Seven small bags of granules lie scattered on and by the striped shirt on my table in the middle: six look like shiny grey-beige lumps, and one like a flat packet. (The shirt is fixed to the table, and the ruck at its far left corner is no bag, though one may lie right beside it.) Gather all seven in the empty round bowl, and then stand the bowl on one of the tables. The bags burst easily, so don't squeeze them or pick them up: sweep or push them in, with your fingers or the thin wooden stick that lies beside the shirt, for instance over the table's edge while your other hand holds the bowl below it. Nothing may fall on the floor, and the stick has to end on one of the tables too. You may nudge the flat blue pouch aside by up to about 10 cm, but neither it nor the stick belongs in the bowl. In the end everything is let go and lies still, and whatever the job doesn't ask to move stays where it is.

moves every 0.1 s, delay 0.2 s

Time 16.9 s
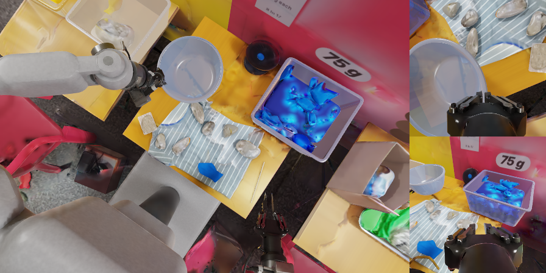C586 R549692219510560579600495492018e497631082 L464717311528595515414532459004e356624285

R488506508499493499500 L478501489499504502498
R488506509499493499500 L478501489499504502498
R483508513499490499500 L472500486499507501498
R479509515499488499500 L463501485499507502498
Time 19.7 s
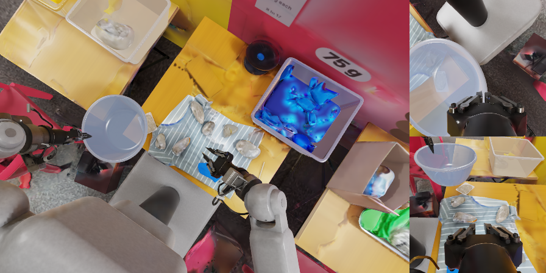C586 R497713254447574542553491584018e552657132 L394719262527596509408528473004e338564255

R483508512498490498500 L480506476
R479508517499488498500 L473509468499497501498
R480509516499488499500 L475511468499496501498
R481510516498488499500 L477513466498496501498
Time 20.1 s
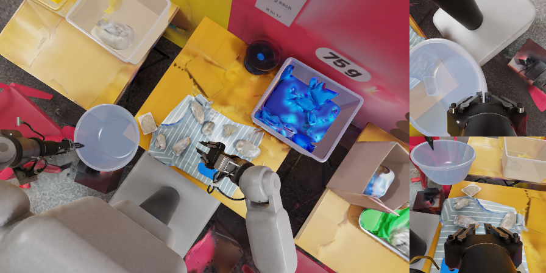C586 R490716259443576533541491591018e553662146 L387721253527596510409528471004e339564256

R482510515498488498500 L478513467498497501498
R481510516498488498500 L479519470
R481510516498488498500 L481525474
R481510516498488498500 L483526476
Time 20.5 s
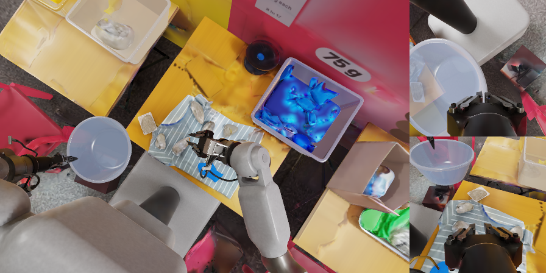C586 R482719264440577522526492596018e552665160 L380726243526596510410528467004e339570260

R482510515498488498500e500494544 L487530483499502501498
R481511515498488498500e501490545 L491534490499504501498
R483511516498488498500 L494536495500504501498
R482510515498488498500 L494536497500505501498
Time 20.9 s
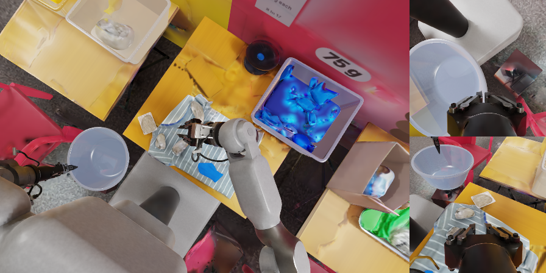C586 R473722270439579509507494600018e550666178 L376737235526596508409527468004e337584266

R483511516498489498500 L496536498500505500498
R484510514498489498500e494483544 L496534500500504500498
R491507509498493498500e503479532 L497522500500503500498
R496507509499495497500 L497517499500503501498
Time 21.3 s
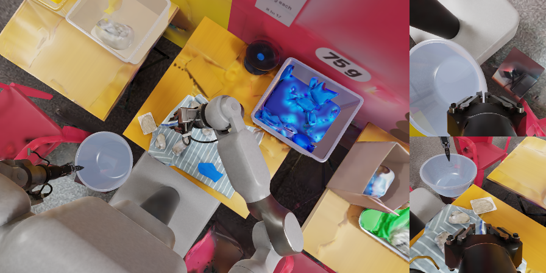C586 R463726277440580495487497599018e545662197 L374754234526596506407527475004e339601271

R493507508499494499500 L497517499
R491505506499494499500e496486524 L499517499500502500498
R495504506499496499500e501482522 L497514500
R498504506499497498500 L498511500500502500498
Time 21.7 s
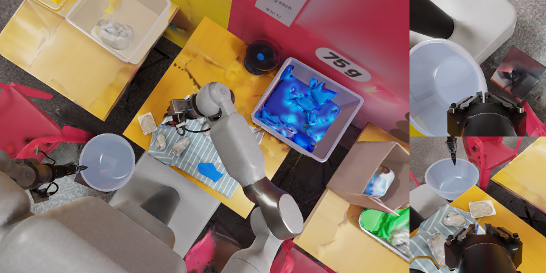C586 R460728279442581490480498598018e544658206 L374760234526596505406527478004e340608272

R497504505499498499500 L498508500
R497503503500498500500 L499507500
R498502502500498499500e501486513 L499507499
R497502503499497499500e502483516 L499507499500501500498
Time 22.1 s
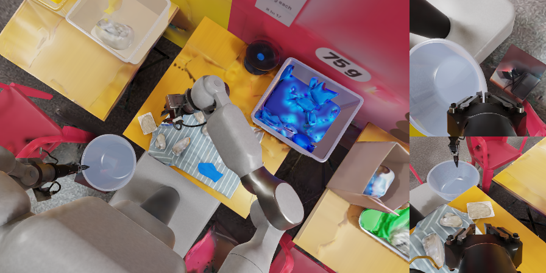C586 R458729282443581486475499597018e543653214 L374765234526596505406527480004e341613272

R499502505500497499500 L498507499
R499503503 L499504500
R501502500 L499502499
Re501494504
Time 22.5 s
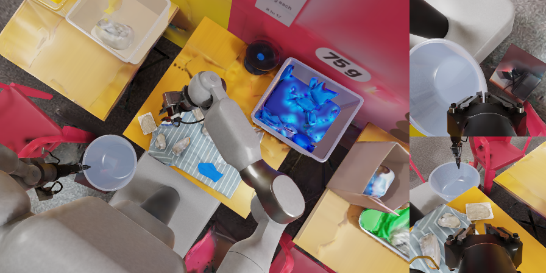C586 R457730282444581484472500596018e542649217 L374767234526596505406527481004e341615273

Re501494504
R502501501
hold
hold
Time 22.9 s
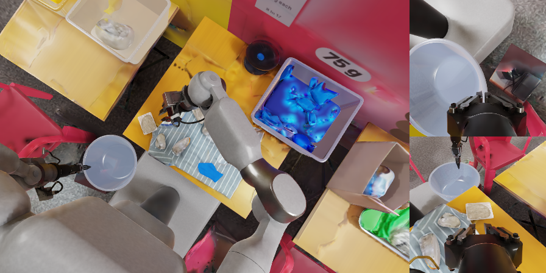C586 R457730283444582484472500596018e543648218 L374767234526596505406527481004e342616273

hold
hold
hold
hold
hold
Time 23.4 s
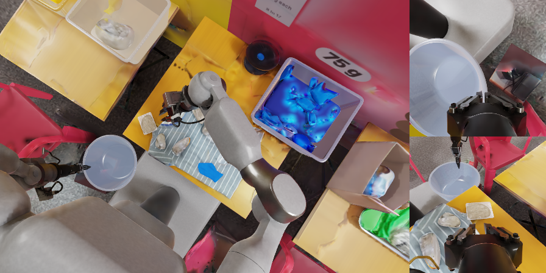C586 R457730283444582484472500596018e542649218 L373767234526596505406527481004e342615273

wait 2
R498508499 L508500512500502500498
R497516499 L517500523
R497519497 L526499534501502499498
R498518498 L528499533
R499513498e496499504 L521498527501502499498
R499512498e497498504 L521498526
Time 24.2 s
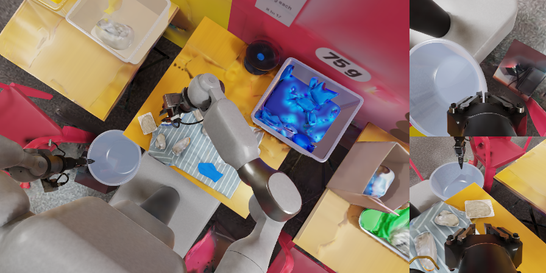C586 R456736282444581484472499596018e541650218 L379768242525597503405526483004e342613273

R500512500 L522499528501502500498
R499510499 L522499526
R491507496499498500500 L521499524501502498498
R483504494500497500500 L520499524
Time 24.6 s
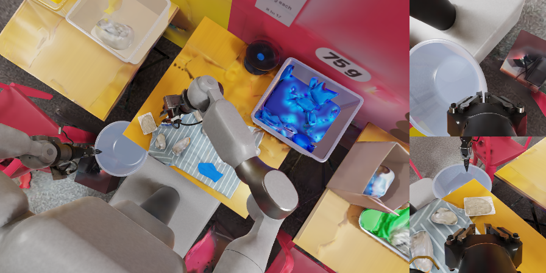C586 R455741282444581484472500596018e538650220 L387767253526597504404526486004e342611274

R474502491500496501500 L515499520
R471503488499496502500 L508499510
R467502488498500505500
R467502487497504507500
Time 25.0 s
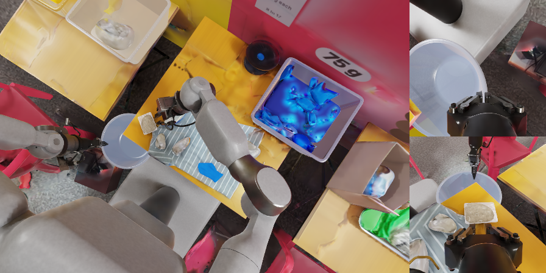C586 R448742280444581482468500595018e535652220 L392767259527596503404527488004e342611275

R468501487497504509500
R469499487497503510500
R472499489498504508500
R474500491498504506500
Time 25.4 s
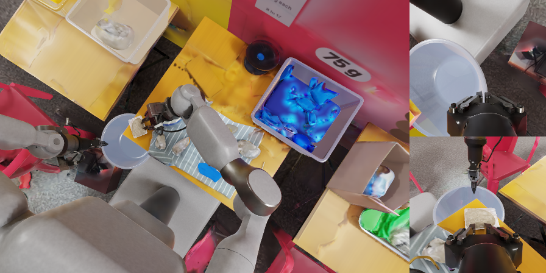C586 R433742274434573481472500596018e531657218 L392767259527596503404527488004e342611275

R474498490498503505500
R475499491499504504500
R474498491499504505500
R475498491499503505500
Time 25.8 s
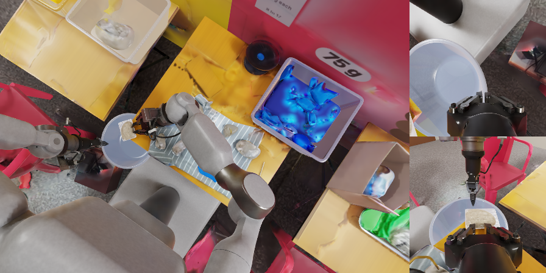C586 R423742271428568484478500598018e529662214 L392767259527596503404527488004e342611275

R492485493499506502500
R505471494499508500500
R510468496501506500500
R516474493501507499518
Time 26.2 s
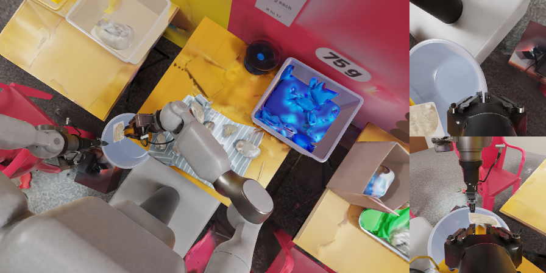C586 R419740268425565488486502599018e530664210 L392767259527596503404527488004e342611275

R525481490500511498518e527503465
R528486489500511498512e525503462
R525489487500510499500
R529493488500511498500
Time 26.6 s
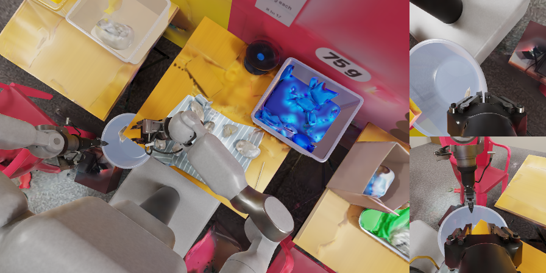C586 R429732266427568499500502600035e542664199 L392767259527596503404527488004e342611275

R531497487499512498500
R516496491500506500500
R517497491500506499500
R527497491499510498500
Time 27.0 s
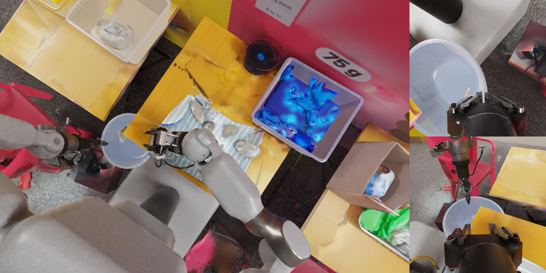C586 R442730262429570510516502599036e552663183 L392767259527596503404527488004e342611275

R534499487499512498500
R518497492500507499500
R517498490499507499500
R526497491500510498500
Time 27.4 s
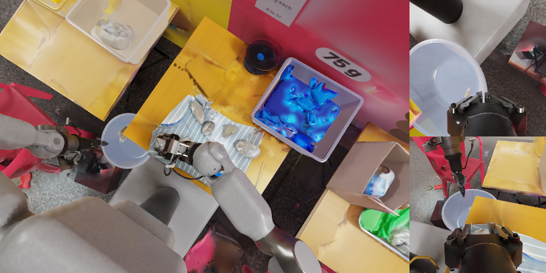C586 R453730259433572518529502596036e556661172 L392767259527596503404527488004e342611275

R534500487499512497500
R518497492500507499500
R518497491500506499500
R527498490500510498500
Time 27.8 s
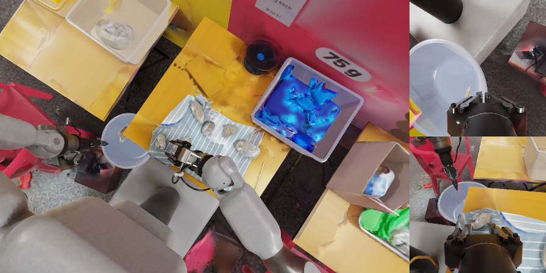C586 R464730255439575527543502590036e560658160 L392767259527596503404527488004e342611275

R531500488499511497500
R517498491499507499500
R515497494500505499500
R516498494500506499500
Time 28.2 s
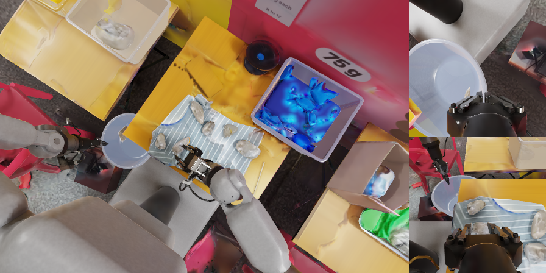C586 R474730252445577534553501585036e562654151 L392767259527596503404527488004e342611275

R516499494499506499500
R511499494499504499500
R509499496500503499500
R507499496500503500500
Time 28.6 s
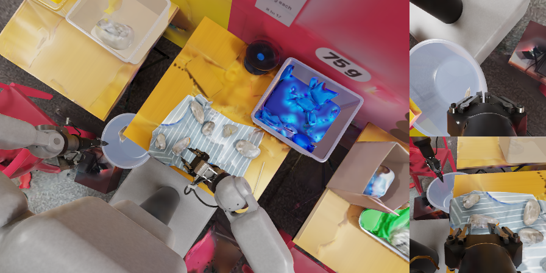C586 R480730250449578537560501580036e563651145 L392767259527596503404527488004e342611275

R506499497
R506499498500502499500
R506499498500503499500
R505498496e505492497
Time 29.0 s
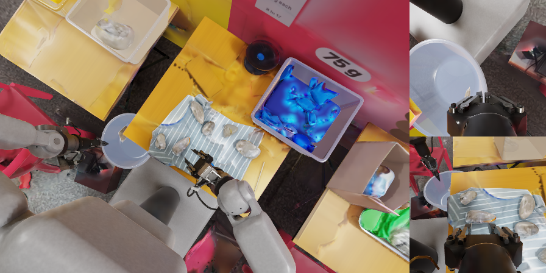C586 R484730249451578539563500578036e563650142 L392767259527596503404527488004e342611275

R504499497e506491500
R502499499
hold
hold
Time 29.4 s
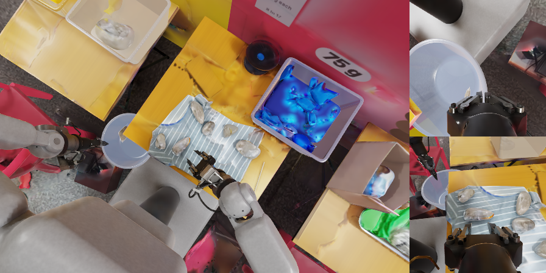C586 R486730248453578540565500576036e565648141 L392767259527596503404527488004e342611275

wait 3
R499508501 L502500492
R497517501 L503500484
R497523501 L503500478
R497523500 L502500478
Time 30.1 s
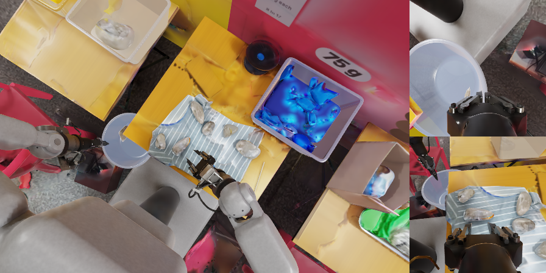C586 R485732249453578541564499576036e564649142 L394767258527596504405528488004e342612275

R499521501 L501500486
R499519500 L499500492
R493512506499497500500 L497500497
R486506510499495500500 L498500498
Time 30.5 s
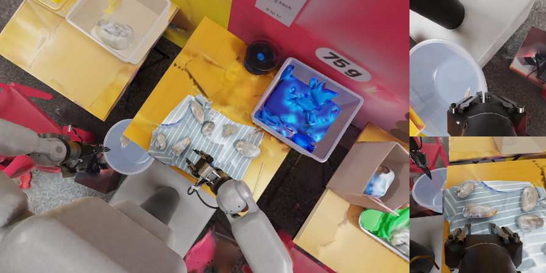C586 R484739249452578540564500576036e562652144 L395767253527596503405527488004e343613275

R482501517500492500500 L498500498
R479502516500490500500
R476501519500487499500
R473502518500484499500
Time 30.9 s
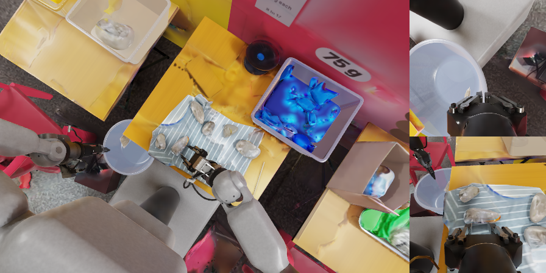C586 R477741254448578535557501582036e561656153 L394767253527596503405527488004e343613275

R474501518501483500500
R477503514500483500500
R479503511500483499500
R480503509500482500500
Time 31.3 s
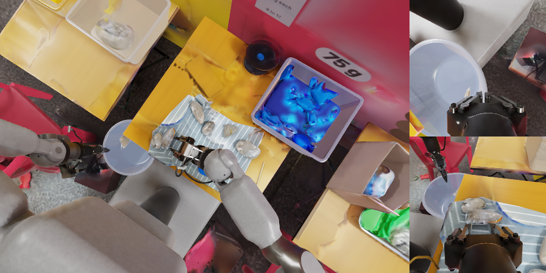C586 R464741261440578520533500595036e558659172 L394767252527596503404527488004e343613275

R480503506500482501500
R482504506500483500500
R480503503500483501500
R478502502500483501500
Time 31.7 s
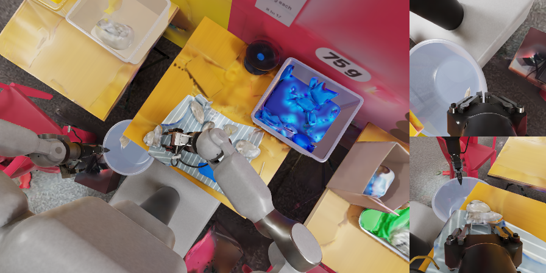C586 R455741263436577506509500600036e554659187 L394767252527596503404527488004e343613275

R477504500499484501500
R475503499499485501500
R476504497500488500500
R477504497500491499500
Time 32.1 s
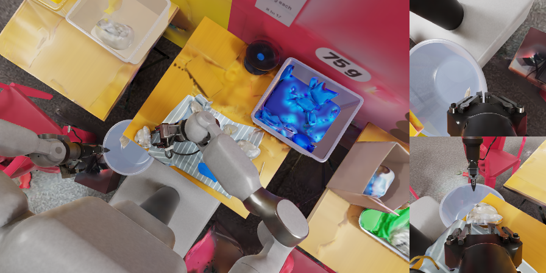C586 R443741262435575488481500598036e546659202 L394767252527596503404527488004e343613275

R478503495499494499500
R479502495500495500500
R480503493500497500500e485508503
R479502492e485510501
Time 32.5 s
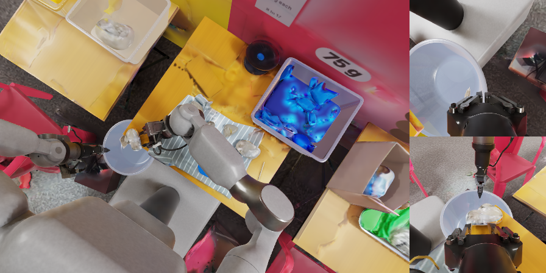C586 R434741261436575482472500596036e540659209 L394767252527596503404527488004e343613275

R492487496500500498500
R506471501501501496500
R510472504501502497500
R517480503501502496491
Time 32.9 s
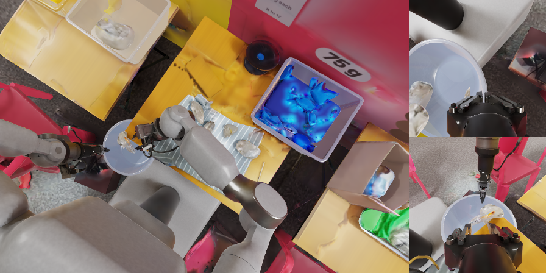C586 R430739258439577481471501596036e537660209 L394767252527596503404527488004e343613275

R527484503501503494491
R528485506501503495494
R528491506501502495500
R532497506501503495500
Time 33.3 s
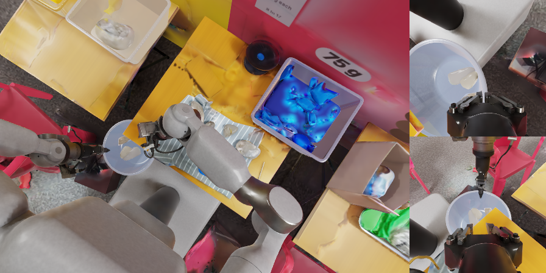C586 R440730261444581485476502597027e545655208 L394767252527596503404527488004e343613275

R534500506501503495500e515493490
R534500506501503494500
R534499506501504494500
R533499506501503495500
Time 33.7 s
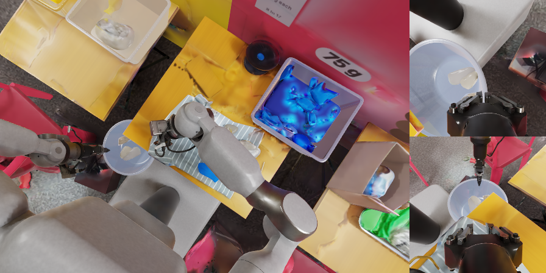C586 R454730263450586488480502598027e552651205 L394767252527596503404527488004e343613275

R533499506501503495500
R535499507501503495500
R534499506501503495500
R534500506501503494500
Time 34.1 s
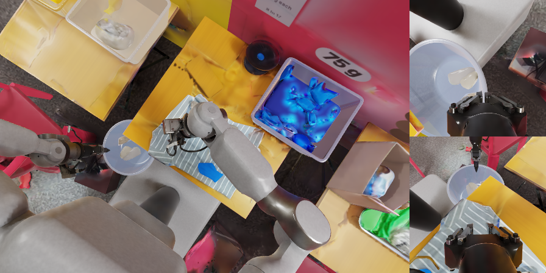C586 R468730265456589491485502599027e557647202 L394767252527596503404527488004e343613275

R535499506501504494500
R534500506500503495500
R534500505500503495500
R536500507501504494500
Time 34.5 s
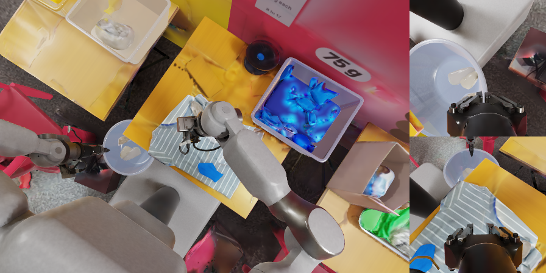C586 R480730267462592494489502599027e561643200 L394767252527596503404527488004e343613275

R536501506501504494500e511485497
R535501506501503494500e510484498
R537501506500503494500
R533501506500503495500
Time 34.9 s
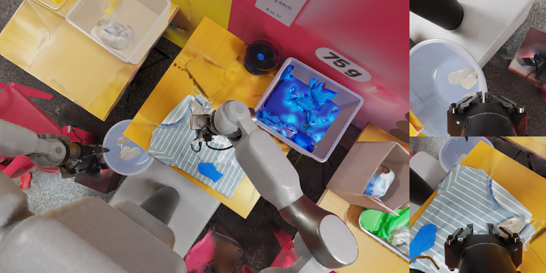C586 R494730270469595497494501600027e565638198 L394767252527596503404527488004e343613275

R521501504500502497500
R517501502500502497500
R518501502500502497500
R518500503500502497500
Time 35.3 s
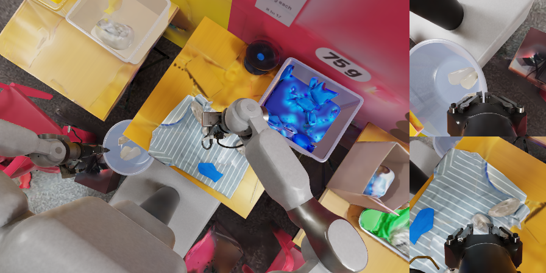C586 R505730272474597499497501600027e568635197 L394767252527596503404527488004e343613275

R515501502500502497500
R512501501
R511501501e503491501
R510500502500501498500e503491502
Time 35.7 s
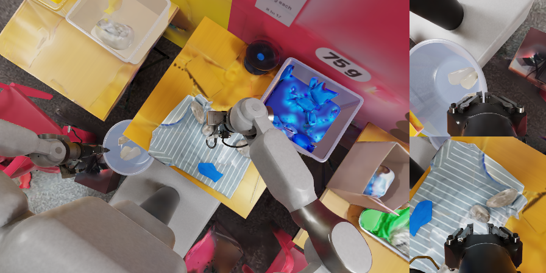C586 R510730273478597500500500600027e569633196 L394767252527596503404527488004e343613275

R510500502
R508501501
R508501501500501499500
R507501501
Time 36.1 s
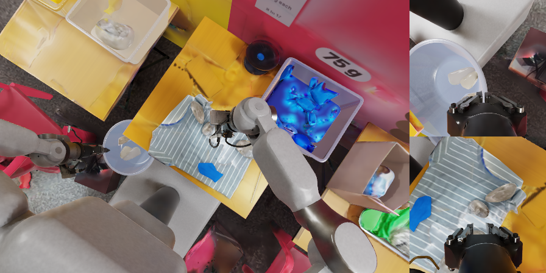C586 R513730273479598500500500600027e569631196 L394767252527596503404527488004e343613275

R504500501
R502500500
R502501500
hold
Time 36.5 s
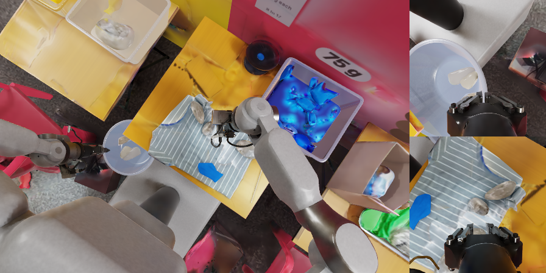C586 R515730274480598500501500600027e569632196 L394767252527596503404527488004e343613275

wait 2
R500509500
R498517500
R495522498500499500500
R495521498
R496519499
R497516500
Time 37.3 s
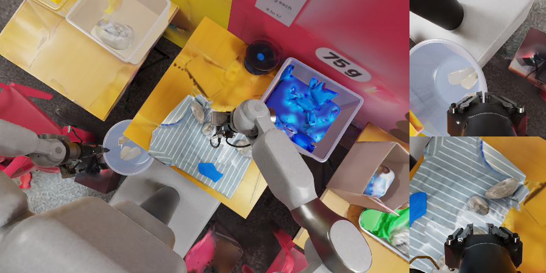C586 R514737274480598501501499600027e568634197 L394767252527596503404527488004e343613275

R490509500500498501500
R482504499500497502500
R474501500500496503500
R470500499499496504500
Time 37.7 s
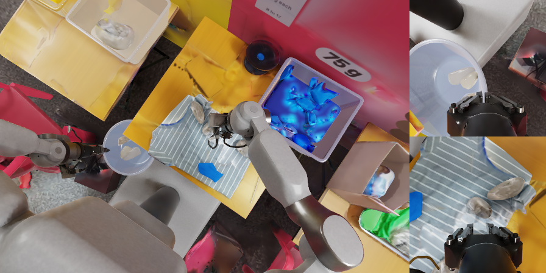C586 R511742274479598500499500600027e566637198 L394767252527596503404527488004e343613275

R465500498499495505500
R463500497500495505500
R474500497500497504500e493511502
R473499497499497504500e492512502
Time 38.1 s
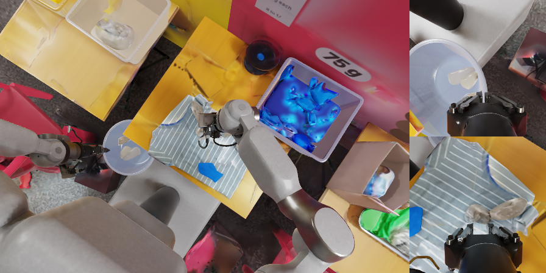C586 R500742273475597498493500600027e563639201 L394767252527596503404527488004e343613275

R466499497499496505500
R470499498500496505500
R473499496500496505500
R467499496499496507500
